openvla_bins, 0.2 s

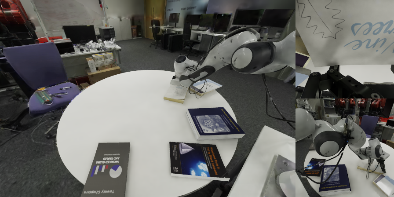R 299 -125 1079, 24 40 88, -91 -23 35, 87. Camera 562, -3 -80 -60

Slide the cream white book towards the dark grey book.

124 137 115 121 131 136 254
